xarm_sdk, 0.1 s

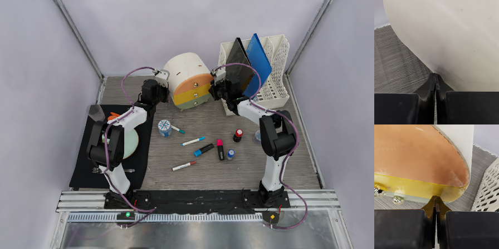R 515 -85 135, 76 53 -38, 57 -82 0, 0. L 502 132 153, 86 -35 -37, -37 -93 1, 0. Camera -160 8 963, 50 3 -87, 0 -100 -3
right.set_servo_cartesian([515.5, -85.0, 135.2, -179.4, -68.0, 34.1])
right.set_gripper_position(0)
left.set_servo_cartesian([501.7, 131.8, 152.7, 179.2, -68.5, -21.2])
left.set_gripper_position(0)

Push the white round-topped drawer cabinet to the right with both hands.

right.set_servo_cartesian([516.4, -84.9, 138.0, -179.9, -68.5, 34.1])
left.set_servo_cartesian([502.1, 130.5, 150.8, 179.8, -68.0, -22.4])
